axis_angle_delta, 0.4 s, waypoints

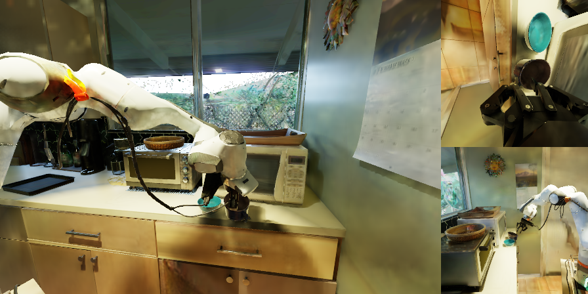R 602 -323 333, 46 17 -87, 81 33 49, 37. Camera 25 -580 689, 86 48 -19, 49 -87 0

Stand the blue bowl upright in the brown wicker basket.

position: 0.8 -0.2 -0.3; rotation: 0.60 0.19 -0.78 1.2; gripper: 3.8
